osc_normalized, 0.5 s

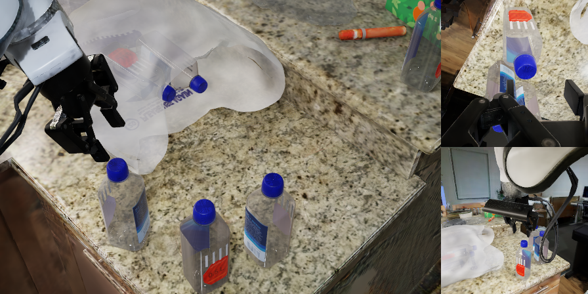R 325 162 222, 18 -30 -94, 90 43 4, 56. Camera -20 -320 845, 52 42 -75, 63 -77 0

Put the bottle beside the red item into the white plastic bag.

[-0.053, -0.005, -0.008, -0.051, -0.021, 0.019, -0.32]
